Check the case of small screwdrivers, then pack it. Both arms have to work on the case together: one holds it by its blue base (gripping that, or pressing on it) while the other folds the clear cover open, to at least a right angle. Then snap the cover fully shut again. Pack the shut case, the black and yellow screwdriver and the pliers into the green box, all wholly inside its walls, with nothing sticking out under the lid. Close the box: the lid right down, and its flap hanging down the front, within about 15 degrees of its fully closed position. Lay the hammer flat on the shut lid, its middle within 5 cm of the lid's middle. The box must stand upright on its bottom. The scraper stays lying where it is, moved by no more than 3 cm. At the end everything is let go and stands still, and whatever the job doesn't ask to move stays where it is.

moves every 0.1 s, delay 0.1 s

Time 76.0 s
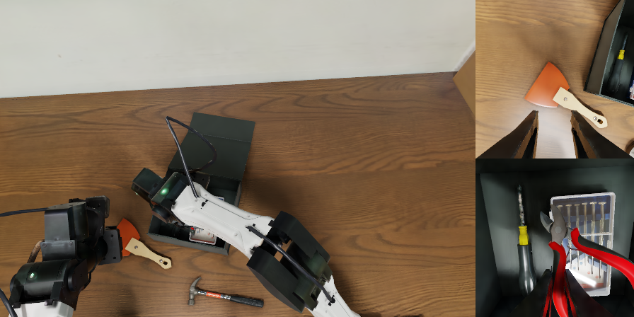C563 R470702315503598521597502478012 L426680297495587548600501510028

R506523500498500496490
R507525500497500496490
R507524500497500496490
R508521499497500496490
R508518498498500497490
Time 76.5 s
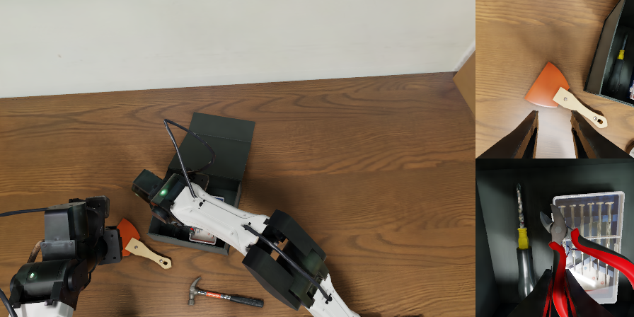C563 R469705316503598521597502478012 L426680297495587548600501510028

R508516498498500497490
R509515498498500496490
R509513499498500497490
R509513499498500497490
R507512499498500497490
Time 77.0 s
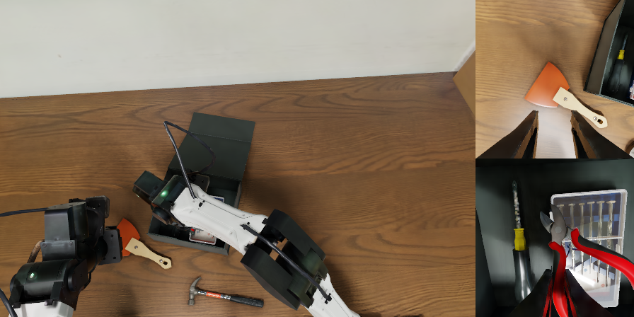C563 R470707315504598520597501478012 L426680297495587548600501510028

R504508499
R502504500
R501502501
R501501501
hold
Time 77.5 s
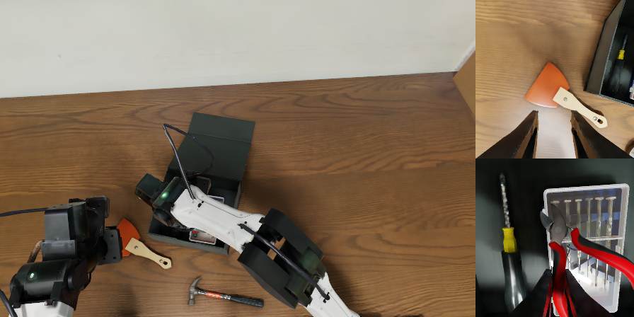C563 R470710315506598519598499478012 L426680297495587548600501510028

hold
hold
R501500501500500500515
R501500500500500500515
R500500500500500500512
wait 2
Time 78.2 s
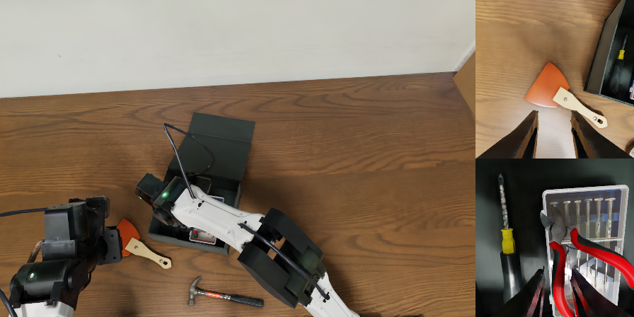C563 R471710315506598519598498478025 L426680297495587548600501510028

hold
R500485500 L489500493500494500500
R500470500 L477500486500488500500
R498450502 L463500477500479500500
R493435506502500505500 L455501470499474500500
R506438517499501517505 L458502472499476499500
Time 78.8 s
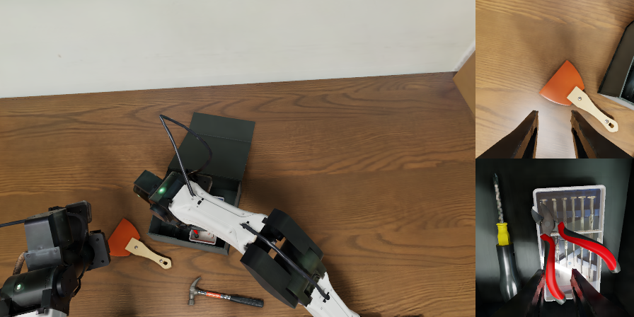C563 R473703313510598515597493479025 L417680292486587548596501527028

R521444527495503528505 L464502475499479499500
R542454533488504537507 L481503484499488499500
R550462532484502542505 L494503492499496499500
R547480526487496547508 L502502497
R540491522492492551506 L503502498
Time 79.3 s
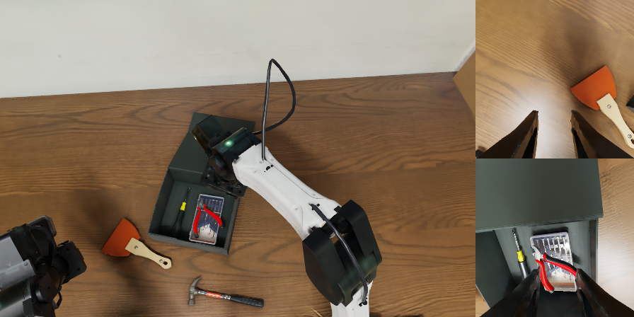C563 R488689328483598511592520466034 L405680286475586544587501549028

R534504516500489552508 L503502498
R528509515508489553506 L503502498
R526511513513489553508 L502502498
R526512513514490552505 L502501499
R504514506509490541500
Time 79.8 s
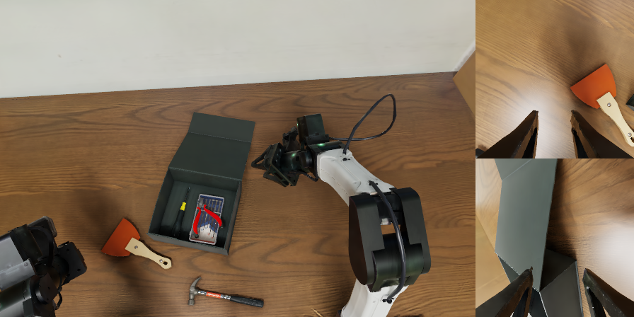C563 R512698345431570519564571470047 L405680285476587543587501548028

R482512497504490531500
R473496492501490521500
R478490488497492514500
R484489489496494510500
R487490491497495507500
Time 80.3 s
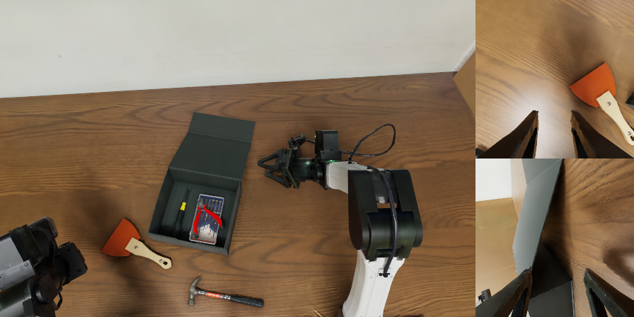C563 R515706350412542523538591482049 L405680285476587543588500548028

R488492491497495506500
R489492492498496505500
R491493494499496505500
R495495496499498503500
R498497498
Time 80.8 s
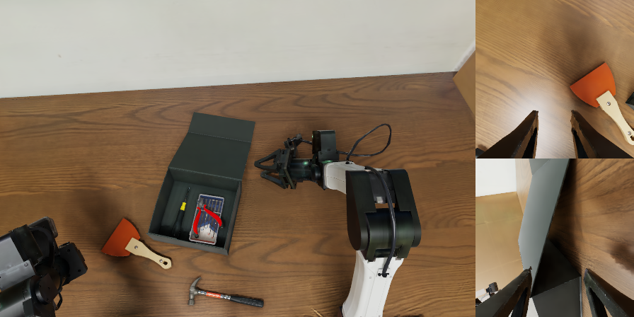C563 R512704348409538519534592481049 L405680285476587543588500548028

hold
hold
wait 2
R490499502
R479498503
R473500503
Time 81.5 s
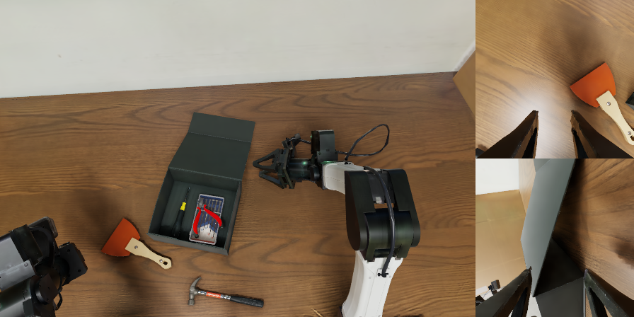C563 R510703348408535518532593483049 L405680285476587543588500548028

R475503504497502498500
R481506506496503498500
R490508506496504497500
R493508507496504497500
R493505509498504497500
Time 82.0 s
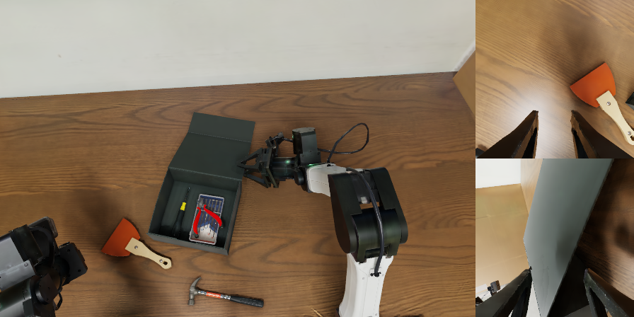C563 R500702347407534516532593483049 L405680285476587543588500548028

R492504510500503498500
R492503510500503498500
R493503511501503498500
R493501512501503498500
R493501513501503498500
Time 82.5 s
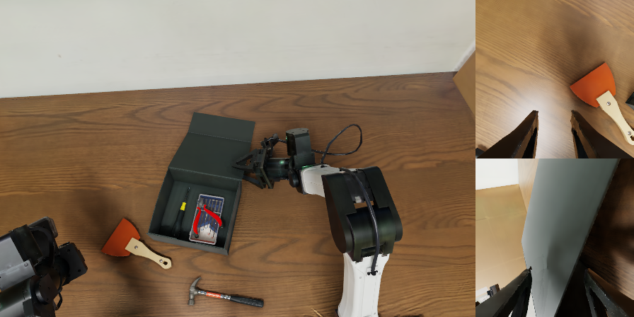C563 R497703347408535515532593481049 L405680285476587543588500548028

R495500513502503498500
R498500512502503498500
R500500511502503498500
R500500511502503498500
R500500511502503498500
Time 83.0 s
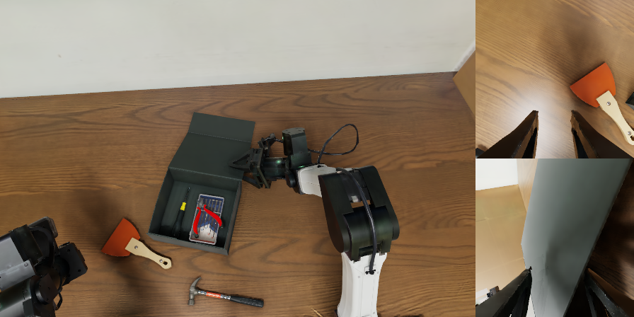C563 R495704348408535515532593480049 L405680285476587543588500548028

R500500511503503498500
R501500509502502498500
R501500506
R501501503
hold
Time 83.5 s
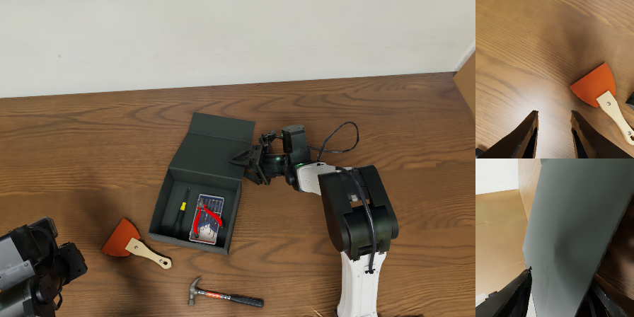C563 R495703351409536518533592481049 L405680285476587543588500548028

hold
hold
hold
hold
R501492502506498499500
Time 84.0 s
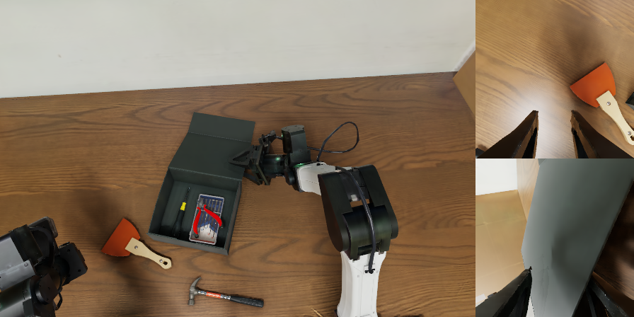C563 R495704351409537518534592480049 L405680285476587543588500548028

R502484504512496499500
R502475505519494498500
R503467505523493497500
R502457501528491497500
R501449499533490497500
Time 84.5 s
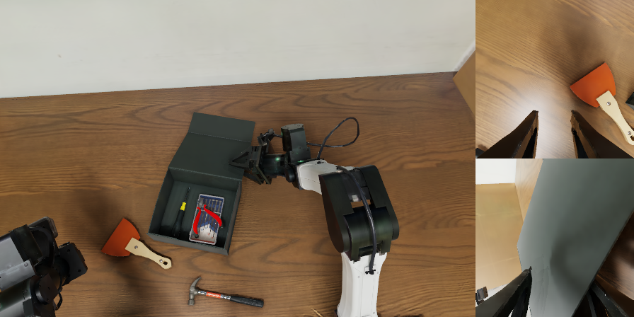C563 R495702350409539516538592492049 L405680285476587543588500548028

R501447495535490497500
R500447491534489498500
R499448485531489498500
R498452482529490497500
R497451484527490497500
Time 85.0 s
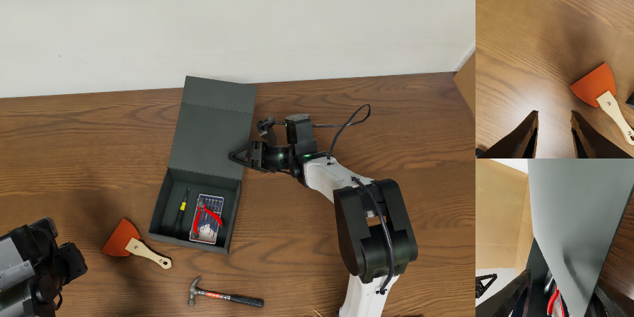C563 R496689349410539519543587525049 L405680285476587543588500548028

R497448487525491498500
R498441493524492499500
R497432498524492499500
R495425497528491499500
R493423494532489499500
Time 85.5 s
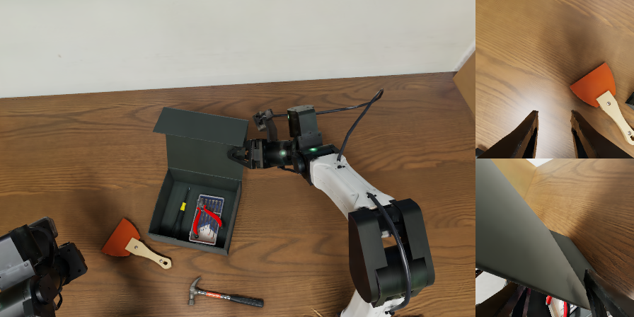C563 R495674346411541520545575549049 L405680285476587543588500548028

R492441479535487497505
R491455468538486496505
R490474455539486494505
R491489446538486493500
R492502446537486492500
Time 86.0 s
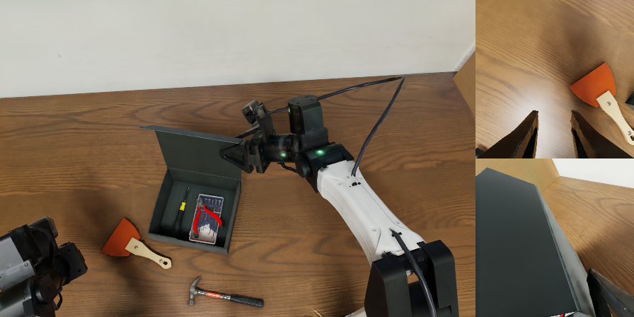C563 R491657336410537521537543582055 L405680285476587543588500548028

R493509449537487492500
R494514452537487492505
R495518453536488492505
R496521458536488492500
R498523462536488491500
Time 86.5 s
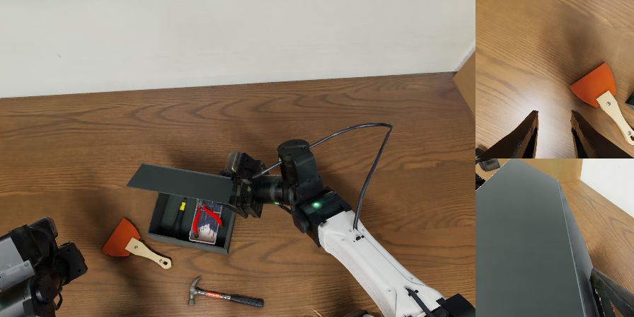C563 R487662316409537521521497598060 L405680285476587543588500548028

R499526466537489491500
R499527468537489491500
R500529472537489491500
R500531475536489491500
R502532482536489491500
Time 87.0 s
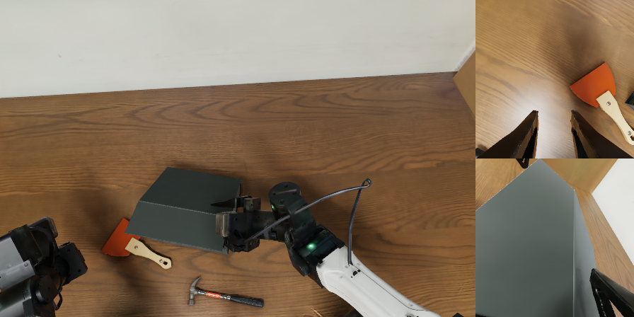C563 R484672302410537521501452588060 L405680285476587543588500548028

R504532487535489491500
R508525502528492492500
R512522513521494493500
R514517516516495495500
R516514514513495497500
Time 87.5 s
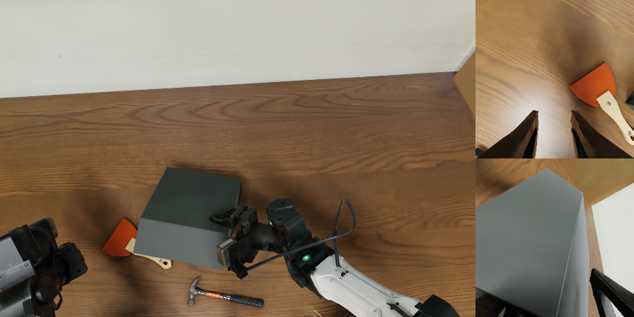C563 R485683302411538524485424564060 L405680285476587543588500548028

R515509503510495499500
R514505495507495500500
R517500491503496501500
R519495490501497501500
R521488489501498502500
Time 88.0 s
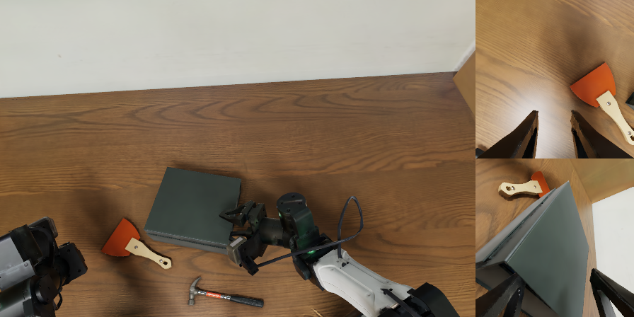C563 R491687305412540525479420556060 L405680285476587543588500548028

R520486489502498503500
R514490490502498503500
R508497491500497503500
R504501491499498502500
R504502492498498502500
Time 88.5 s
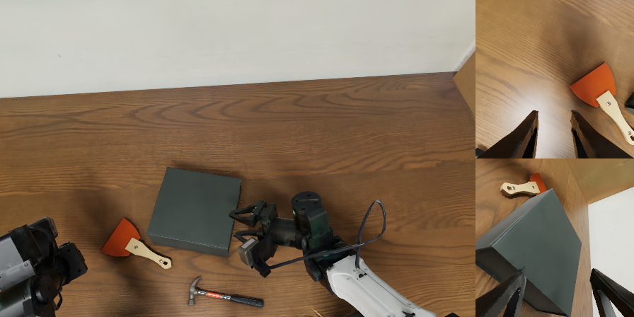C563 R495682304411538526480418553060 L405680285476587543588500548028

R504502493
R504502493
R503501494
R501499497
R500498499
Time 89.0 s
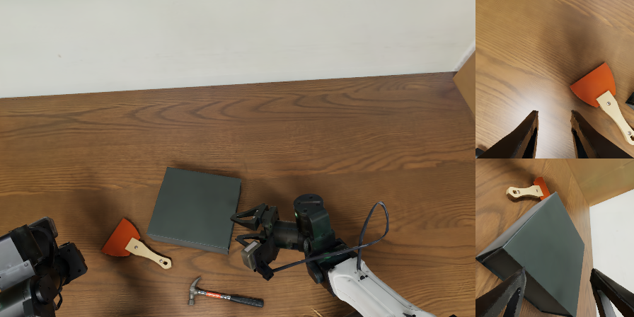C563 R496683302410538524480418554060 L405680285476587543588500548028

hold
hold
R511491498499502500500 L511503498498509501500
R522482496498503500500 L522506496496518502500
R530481499491512500500 L537510494493530503500
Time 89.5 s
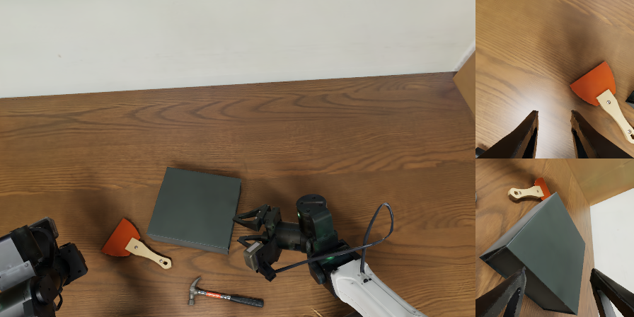C563 R499683301411539524481420557060 L407680284477587543589501545028

R530483503486520501500 L548515493491539503500
R530488508480528501500 L553518492490544503500
R533493512475534501500 L553518491490546504500
R536497515471538500500 L553517490490546504505
R537496517470540500500 L553517490490545504505
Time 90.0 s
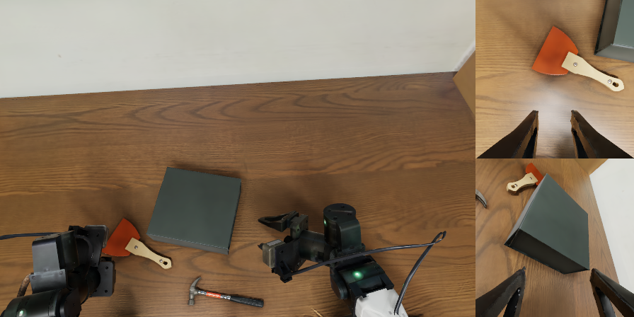C563 R512680298420547537500438578060 L426684281495591541599508493029

R538494518472541500500 L552518489490544504505
R539494518473542500500 L551519487490544505500
R541495517475544501500 L549519486490543506500
R542494517477545501500 L548519487491543507500
R543494515480547502500 L548518489493543507500
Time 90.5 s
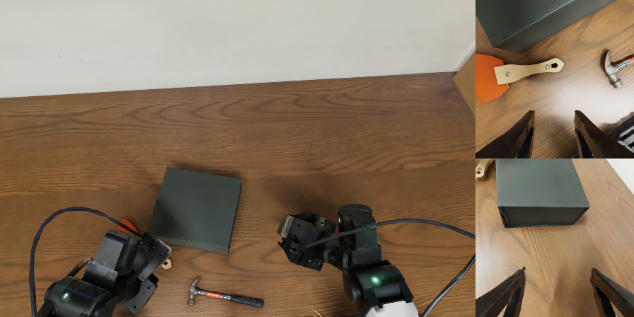C563 R526681300442565549542472586060 L449690276512596526575509435034

R544494515482549502500 L549516490494543506500
R545495514483550502500 L549514491495544506500
R547494513484551501500 L552510492496545504500
R547495512484551501500 L555507494496546503506
R548496512484551501500 L556507493495546502506
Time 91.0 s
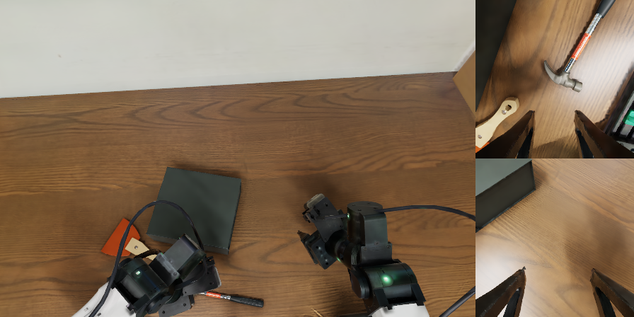C563 R541681302470578555584494554060 L468698271510599508525505403035

R543495511487547500500 L545513494496537501500
R538494510490541500500 L534518495497528499500
R527493508495528499500 L520513496498517499500
R518492507499518498500 L512506498498510499500
R511492505500509497500 L509500499499506498500
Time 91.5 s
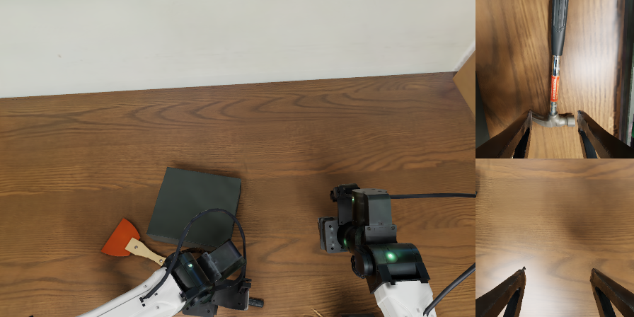C563 R553683303492587548599503510060 L481704269507600499487500401039

R508493505501506497500 L509499500500504497500
R507492505501504497500 L509498500500503497500
R506492505501503497500 L508498500500503497500
R505494504501502497500 L507498499499502498500
R503497502 L505499500
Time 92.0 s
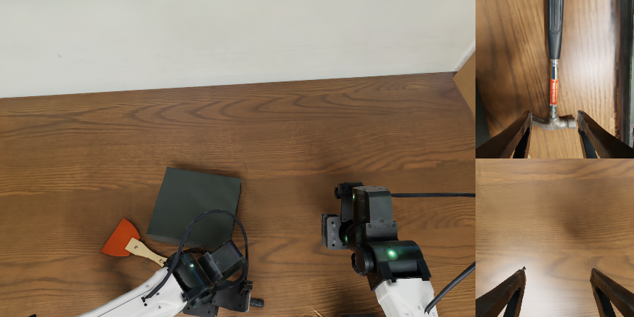C563 R554681304496587549600502505060 L482705268508600499483500401039

L503500500
hold
hold
hold
hold
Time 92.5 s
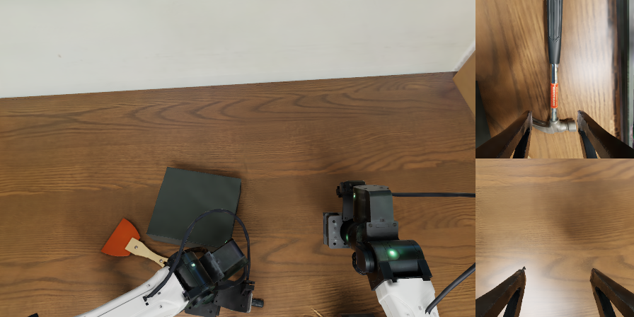C563 R555680304498587549600500503060 L483704268509600498482500402039

L501508501
L501515501
L498514499
L493517495498500503500
L491519493498500503500
L490520493498500504500
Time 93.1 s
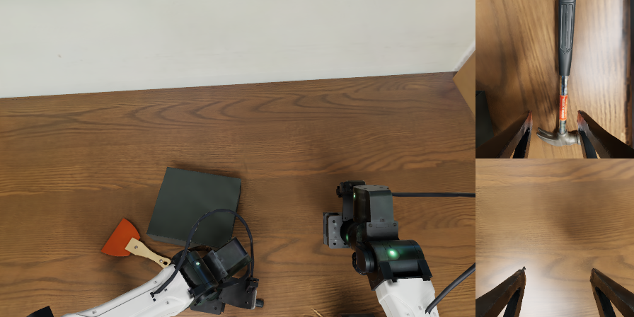C563 R555680304498587549600500503060 L486707271512599500482502402039

L489518492498500504500
L490514493498500503500
L489514493498500503500
L490515494498500503500
L489516493498500504500
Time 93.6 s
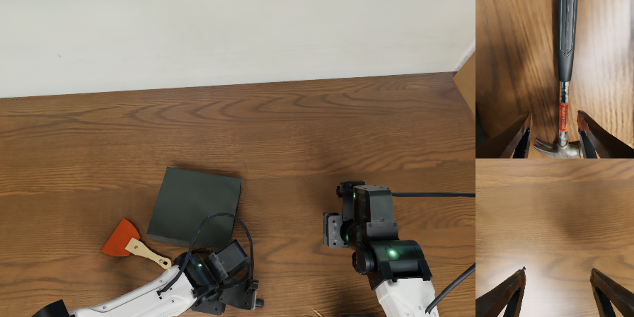C563 R555680304498587549600500503060 L486711270513599500482502402039

L489515493498500504500
L489512493498499504500
L489509493498499503500
L490507494498499503500
L490507494498499503500
